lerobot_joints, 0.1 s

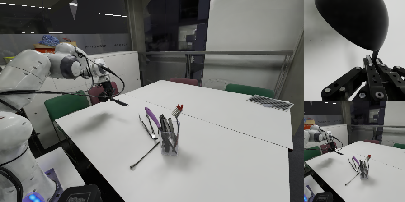R joints 29 52 12 -64 -21 108 132, 618 405 145, 2 -21 -98, 100 6 1, 6. Camera 107 -586 586, 65 64 -42, 68 -73 -6
{"j1.pos": 29.2, "j2.pos": 51.6, "j3.pos": 11.9, "j4.pos": -64.3, "j5.pos": -20.7, "j6.pos": 108.1, "j7.pos": 132.1, "grip.pos": 7}

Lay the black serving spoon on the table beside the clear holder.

{"j1.pos": 31.9, "j2.pos": 61.9, "j3.pos": 9.5, "j4.pos": -51.8, "j5.pos": -21.8, "j6.pos": 103.7, "j7.pos": 132.8, "grip.pos": 0}
